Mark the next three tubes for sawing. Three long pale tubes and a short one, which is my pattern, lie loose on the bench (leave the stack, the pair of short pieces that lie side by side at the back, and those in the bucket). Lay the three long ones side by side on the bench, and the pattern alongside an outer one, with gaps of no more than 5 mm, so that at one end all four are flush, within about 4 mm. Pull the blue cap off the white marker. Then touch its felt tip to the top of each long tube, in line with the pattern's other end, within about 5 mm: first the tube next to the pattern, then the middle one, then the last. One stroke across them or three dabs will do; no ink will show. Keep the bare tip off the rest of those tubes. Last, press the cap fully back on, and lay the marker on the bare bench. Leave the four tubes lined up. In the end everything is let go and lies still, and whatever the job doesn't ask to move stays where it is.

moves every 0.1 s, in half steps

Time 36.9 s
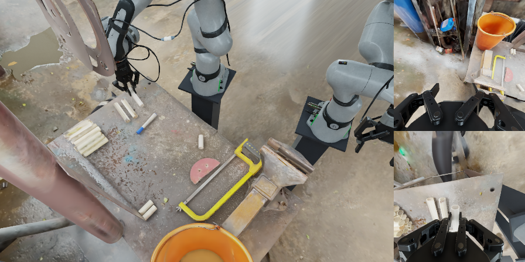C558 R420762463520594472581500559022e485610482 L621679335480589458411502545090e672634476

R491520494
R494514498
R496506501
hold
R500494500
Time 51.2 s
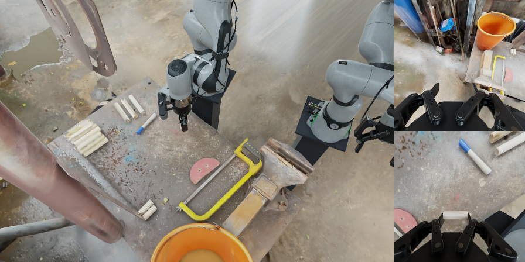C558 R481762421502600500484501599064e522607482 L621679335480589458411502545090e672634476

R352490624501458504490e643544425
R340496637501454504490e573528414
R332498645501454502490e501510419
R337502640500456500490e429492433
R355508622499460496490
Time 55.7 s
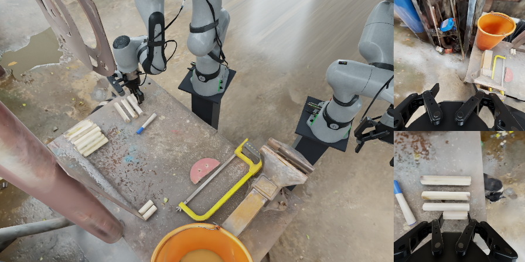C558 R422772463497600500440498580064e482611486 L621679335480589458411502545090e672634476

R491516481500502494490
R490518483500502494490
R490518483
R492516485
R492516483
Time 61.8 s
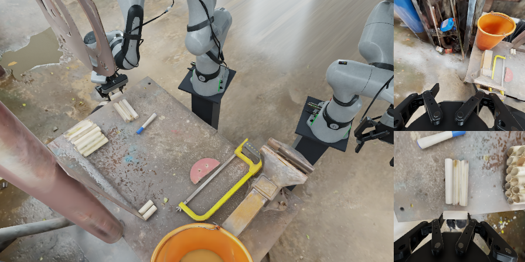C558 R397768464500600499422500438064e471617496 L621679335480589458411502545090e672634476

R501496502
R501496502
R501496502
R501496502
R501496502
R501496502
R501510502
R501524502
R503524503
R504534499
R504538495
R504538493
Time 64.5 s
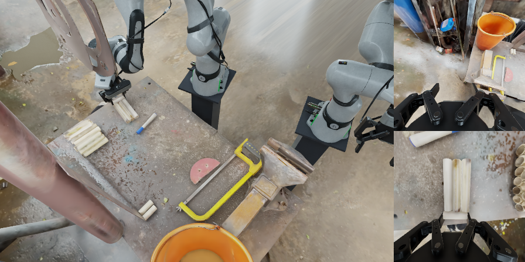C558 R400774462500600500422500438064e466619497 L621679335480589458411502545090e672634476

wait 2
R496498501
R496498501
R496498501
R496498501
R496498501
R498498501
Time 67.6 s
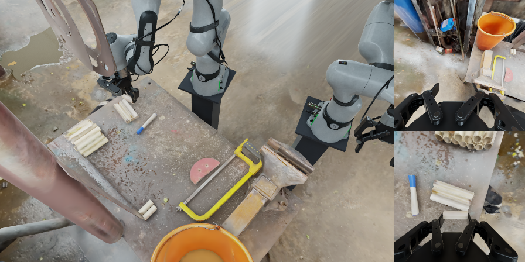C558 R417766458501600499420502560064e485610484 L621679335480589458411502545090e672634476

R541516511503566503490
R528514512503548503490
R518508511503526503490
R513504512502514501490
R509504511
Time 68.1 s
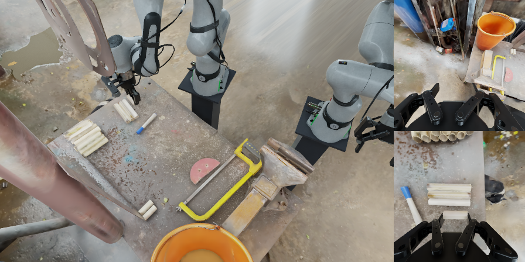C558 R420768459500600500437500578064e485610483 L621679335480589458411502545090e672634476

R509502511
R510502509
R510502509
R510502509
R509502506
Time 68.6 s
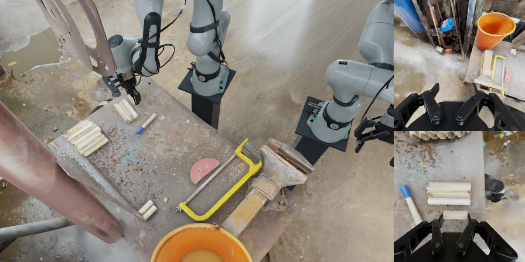C558 R421768459501600500438501578064e485610484 L621679335480589458411502545090e672634476

R505500505
R501498504
R499496504
R497496503
R499496504
R499496504
R499496504
R499496502
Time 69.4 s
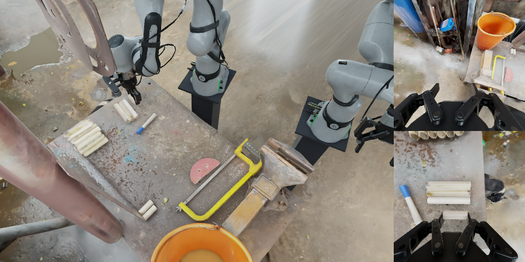C558 R421768460500600500438500579063e485610483 L621679335480589458411502545090e672634476

hold
hold
hold
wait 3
R499510498
R499518498
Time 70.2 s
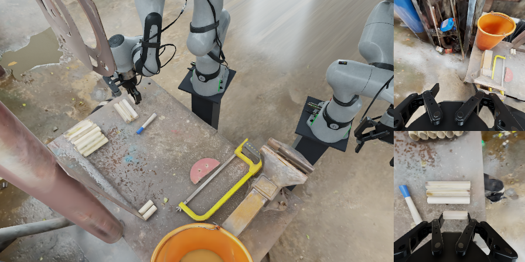C558 R421768460500600500438500579063e486610483 L621679335480589458411502545090e672634476

R497524497
R497524497
R496530491
R496534484
R495538480
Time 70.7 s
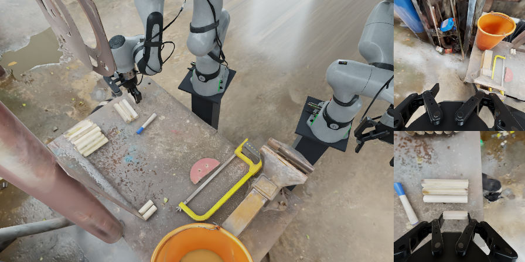C558 R421769462499600503438497578063e485610484 L621679335480589458411502545090e672634476

R496536478494500498490
R494534478495500496490
R492532477495502496490
R491526479495502496490
R489524480494502498490
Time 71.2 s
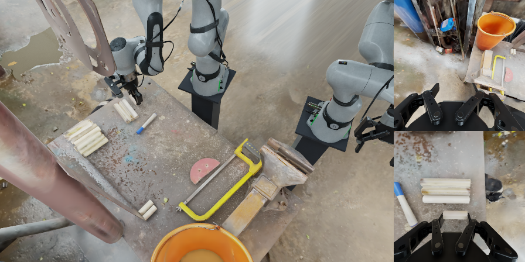C558 R421771461499600503438497578063e482611486 L621679335480589458411502545090e672634476

R488522482494502498490
R490522483494502498490
R490522483495502496490
R494522484495500496490
R500520485495500496490
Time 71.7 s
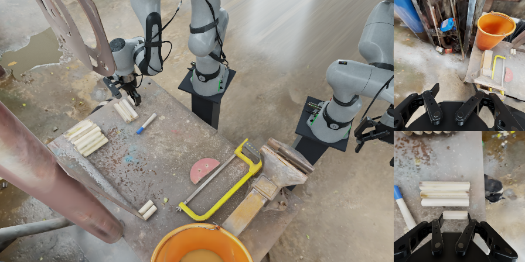C558 R420773460499600501438498579063e479612487 L621679335480589458411502545090e672634476

R503516488
R506508493
hold
R501496502
R501494502
R501494502
R501494502
R501494502
R501494502
R501496502
R501496502
R501496502
R495496505
R490498508
R490498508
R487498509
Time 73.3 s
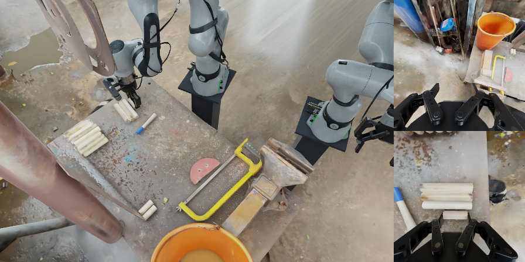C558 R420775458500600499438501579064e476614488 L621679335480589458411502545090e672634476

R484500512
R484500512
R484502512
R489504511
R492504512
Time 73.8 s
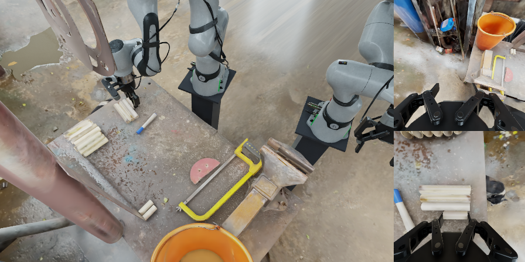C558 R418774459499600499438500578064e476614488 L621679335480589458411502545090e672634476

R495504511
R495504509
R495504509
R495506509
R498506506
R499506502
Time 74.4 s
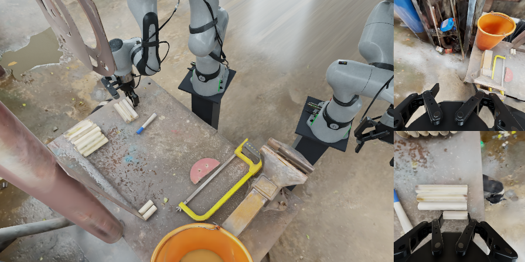C558 R417774460499600500438499579064e476614489 L621679335480589458411502545090e672634476

R501506496
R502504494
R502506494
R502506494
R501504496
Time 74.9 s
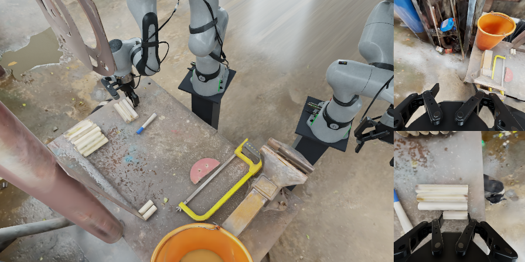C558 R417774460500600500438500578064e475614489 L621679335480589458411502545090e672634476

hold
hold
hold
hold
hold
R499498502500500500514
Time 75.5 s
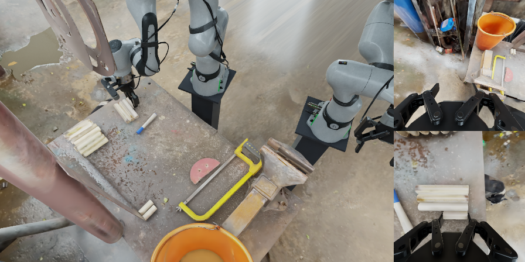C558 R417775460500600500438500579064e475614489 L621679335480589458411502545090e672634476

R499498502500500500514
R499500502500500500514
R501500502500500500509
R501500502
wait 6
R502490501
R502480499
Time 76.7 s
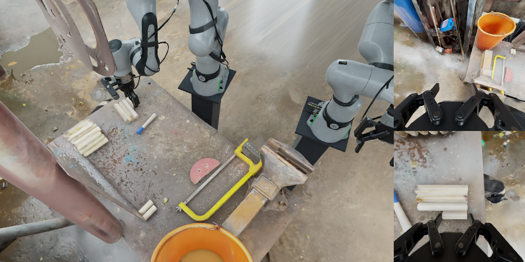C558 R417775460500600500439500579078e475614489 L621679335480589458411502545090e672634476

R502458499
R502436501
R521412485503490505465
R543398470506480508465
R576410450507472512466
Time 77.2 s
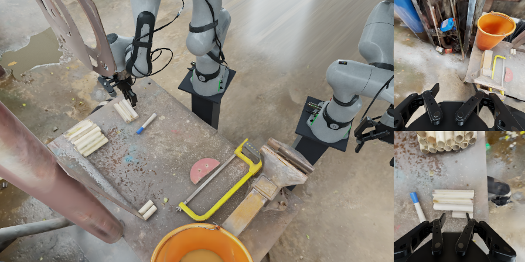C558 R419765452503600492436508577052e486610483 L621679335480589458411502545090e672634476

R597426439510468515483
R607452434509466519500
R609470428505466518500
R593492438502470515500
R576508448499472512500
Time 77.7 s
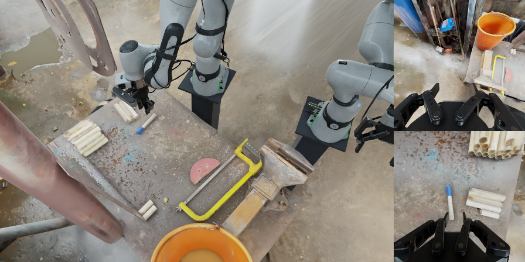C558 R439760436499600494422503562042e511608470 L621679335480589458411502545090e672634476

R543516470499482512500
R520522487497490510500
R504516499498496506500
R502514501
R498510499
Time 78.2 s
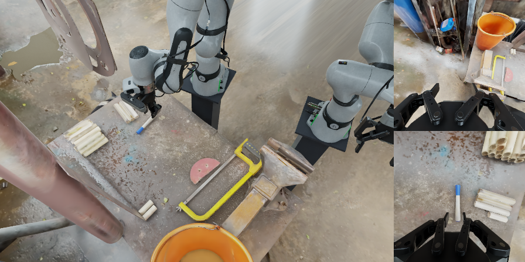C558 R443762433496600494418500557042e512608469 L621679335480589458411502545090e672634476

R496506499
R496504501
R496504501
R498504501
hold
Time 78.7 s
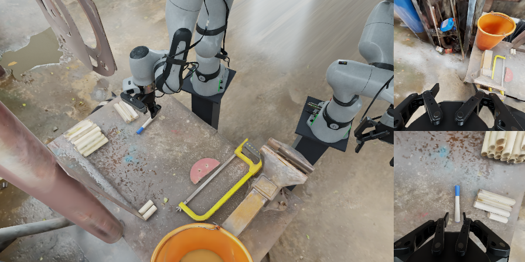C558 R443763433495600494418500557042e511608469 L621679335480589458411502545090e672634476

hold
hold
hold
hold
hold
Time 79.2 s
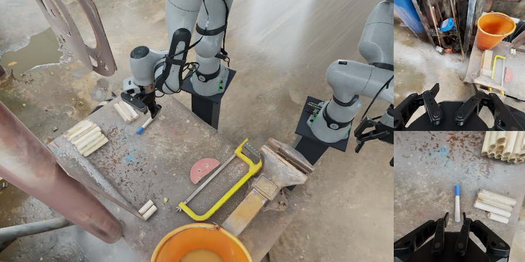C558 R443763433495600493418500557042e509608469 L621679335480589458411502545090e672634476

R496514501
R494528500
R494538500
R498536499
R502534494
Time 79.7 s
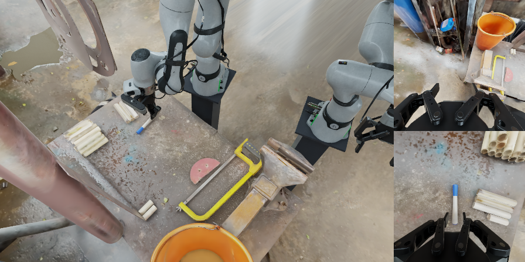C558 R441767434494600494417498556042e502608470 L621679335480589458411502545090e672634476

R502528492
R504526493
R506524493
R507524498
R506524500
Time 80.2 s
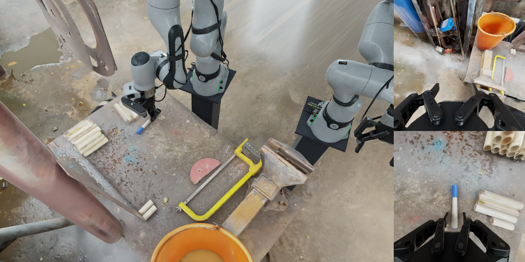C558 R441771434494600493417499556042e490609475 L621679335480589458411502545090e672634476

R507522498
R506514493
R503506490
R499500489
R496498493
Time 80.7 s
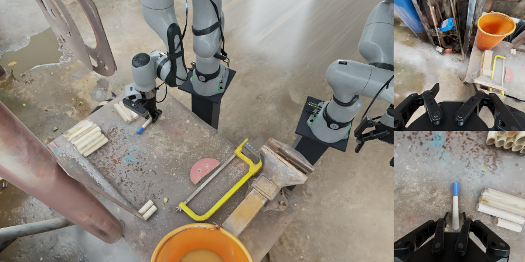C558 R442773434496600492418501557042e484611477 L621679335480589458411502545090e672634476

R495498495
R497500497
hold
hold
hold
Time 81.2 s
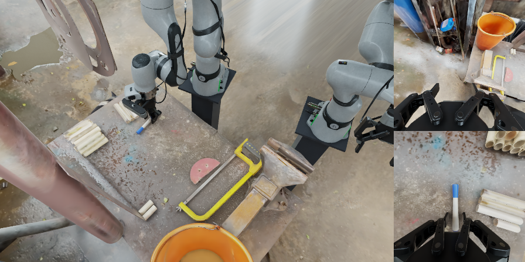C558 R442773433495600492418500557042e484611477 L621679335480589458411502545090e672634476

hold
hold
hold
hold
hold
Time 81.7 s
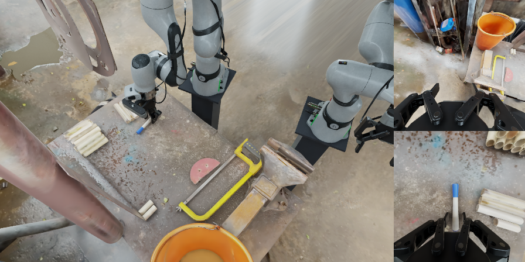C558 R442773433495600493418500557042e484611477 L621679335480589458411502545090e672634476

hold
R500500500500500500460
R500498500500500500460
R500498500500500500460
R500498500500500500476
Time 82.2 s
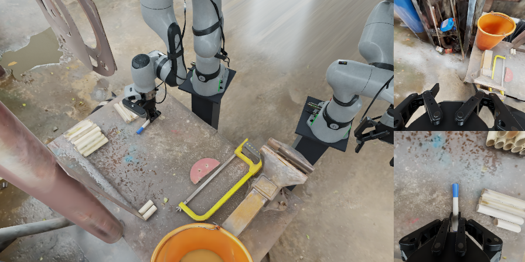C558 R442773433495600493418500557018e484611477 L621679335480589458411502545090e672634476

R500498500500500500483
R500498500500500500483
R499498502500500500483
hold
hold
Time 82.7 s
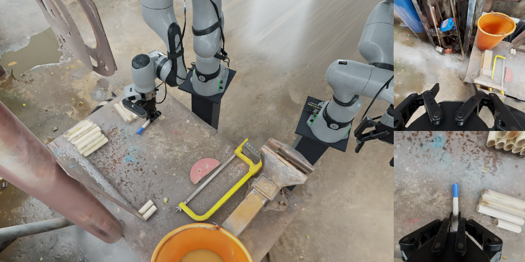C558 R442773433495600493418500557018e484611477 L621679335480589458411502545090e672634476

hold
hold
R499486502 L479508507503500503460
R500472500 L459514514508502508460
R508434488496476505490 L411532532516504519460
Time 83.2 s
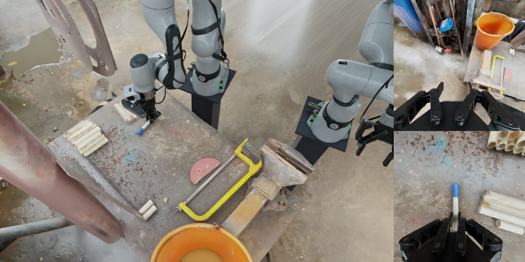C558 R443772431498600491418504558018e487610476 L618679336478589459411499546061e673633475

R512400485495454509490e746482434 L370548545524506525474
R522376465489418516490e779488451 L345558553531506531491
R533350432482384520490e792494480 L334562552533506532500
R548336391469358521490e770500511 L332562547532504534500
R558328362460340518490e732504538 L334564546531504531500
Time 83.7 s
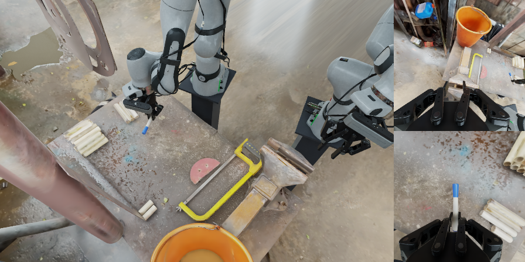C558 R446763428503599488403506525018e507608471 L591688347459588478416473548043e679628464

R567334344456330511490e669504556 L334564546531504531500
R575346340453328504490e602502559 L336564547531504531500
R576364344455332496490e529496547 L338564547533502532500
R572386356461342489490 L340564546533502532500
R555416382473368486490 L343566544531504531500
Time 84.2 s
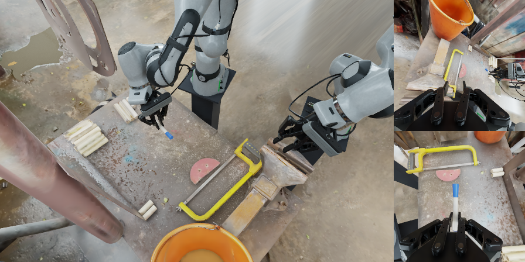C558 R461739401524594475427501432018e522608476 L560698358440580497427446543043e679617442

R537448411485392486490 L343566542531506529500
R519478439493424488490 L342566538529506529500
R506496456497446489490 L340564533528506528500
R496506478500470492490 L339566529526504526500
R491508494502484494490 L338568524524504525500
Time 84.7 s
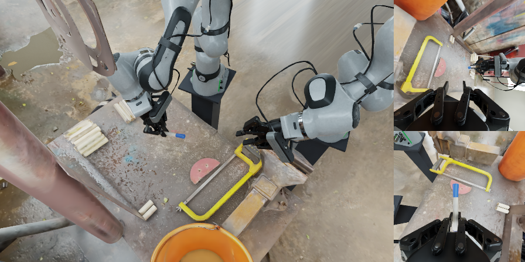C558 R467734390539590482462498408018e512607474 L531708371423562517445423531043e663609416

R489506503504492499490 L337568522522504525500
R487502509506494502490 L334570523522504525500
R485500510506496502490 L343568520522504525500
R485498508505496504490 L352570518521502522500
R488500507 L375564511516502519500
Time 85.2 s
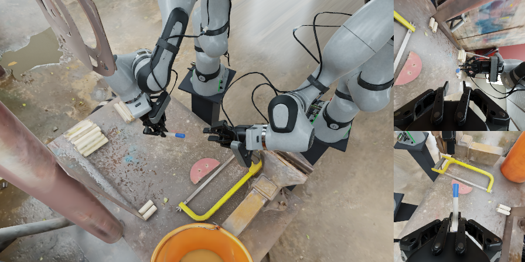C558 R466734390540590484465499406018e509607473 L503718380415542531461409517043e630609410

R493502502 L394556508512502516500
L424542504508500510500
L446528502506498508500
L470516496503498505500
L487506494
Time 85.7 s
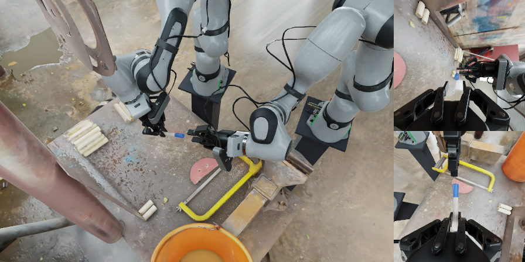C558 R466734390540590485465500406018e508607473 L490724383413535535467406512043e612615410

L496502491
L499502489
L501504490
L501504490
L502504492
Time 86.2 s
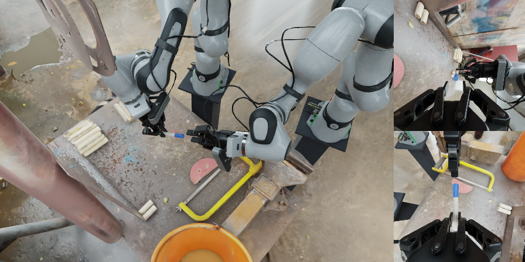C558 R466734390540590485465500406018e508607473 L490724382413535534467406512043e612615410

L502506494
L503506497
L502506501
L501504502
hold
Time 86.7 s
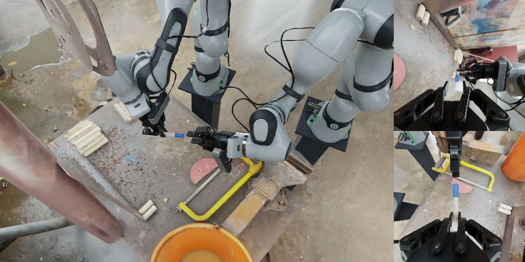C558 R466734390540590485465500406018e508607473 L490725381412535534467406512043e611615410

hold
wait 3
L484504504
L469508506499498502500
L461512508
L457516507
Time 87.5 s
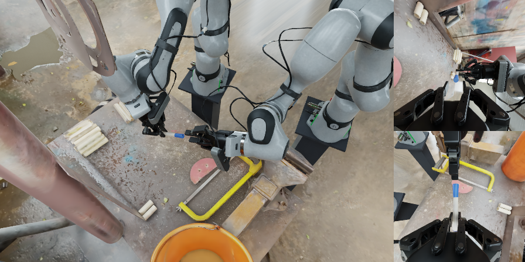C558 R466734390540590485465500406018e508607473 L487725383412533533469406511043e610616410

L457516505
L462514502
L466512501
L468510502
L470510502
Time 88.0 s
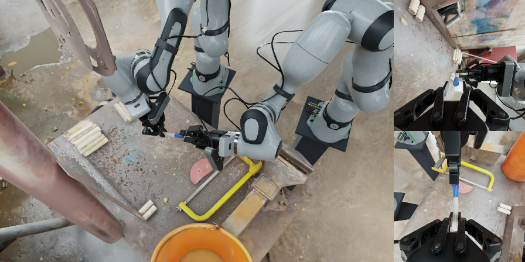C558 R466734390540591485465500406018e508607473 L483727384412533533469406511043e606618411

L470510502
L475510501
L479508501
L484506500
L488502499
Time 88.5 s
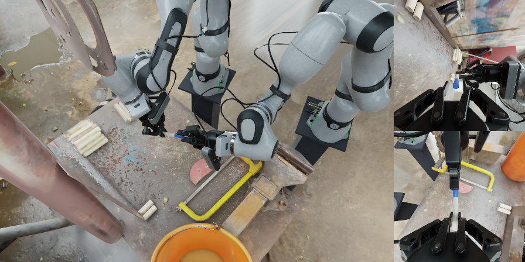C558 R466734390540591485465500406018e508607473 L480728385412533533469406511043e604619411

L488502497
L490502497
L494504498
L496504499
hold
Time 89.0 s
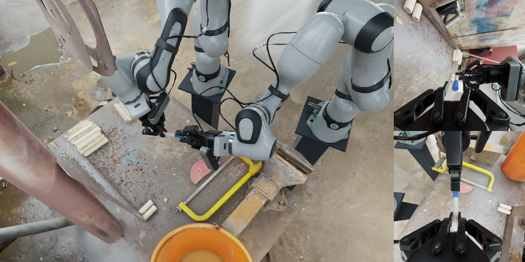C558 R466734390540591485465500406018e508607473 L479728385412534533469406513043e603620411

hold
hold
hold
hold
L502498499501500498460
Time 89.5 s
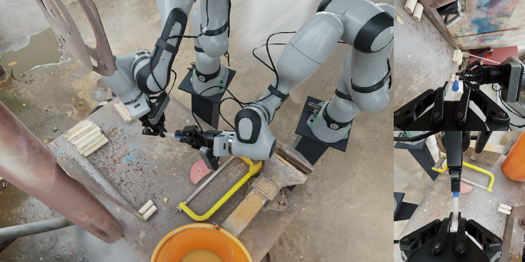C558 R466734390540591485465500406018e508607473 L479728385412534533468406512043e603620411

L502498501500500500460
L501498502500500500460
L501498502500500500476
L501498502500500500482
L501498502500500500482
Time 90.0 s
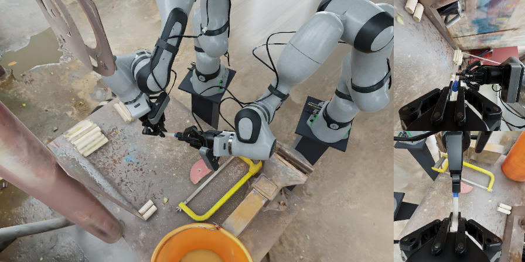C558 R466734390540591485465500406018e508607473 L479728384412534533468406512018e603620412

L502498501500500500482
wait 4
L506496500
L511496497
L516494496
L520492495
L524490494
L527488491
R495500503 L532486490
R490502506 L534484491
R477506508 L537482487
R465510513501502502490 L541480486
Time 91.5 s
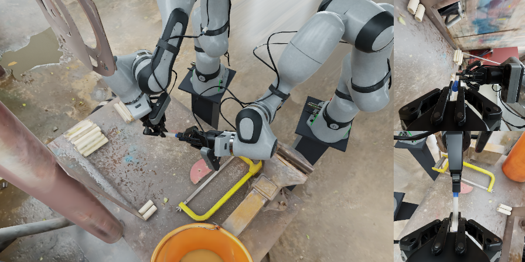C558 R466734390540591486466500406018e508607473 L480728384412534532467406511018e604619411

R447518521 L545480485
R429524526502502507490 L550478485
R412532534504502509490 L555476482
R412536532502502507490 L554476484
R444530516 L543482495
R471526498 L530486504
